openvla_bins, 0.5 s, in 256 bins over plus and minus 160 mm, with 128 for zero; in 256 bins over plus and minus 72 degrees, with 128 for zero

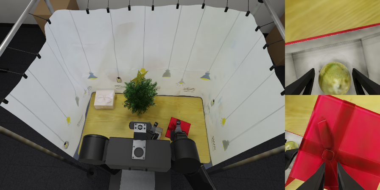R 239 276 1231, 0 2 100, 100 1 0, 19. L 79 318 1379, 22 17 96, 85 46 -27, 63. Camera 1380, 0 -51 -86

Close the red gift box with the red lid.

128 128 128 128 128 128 19 111 92 50 128 127 126 163
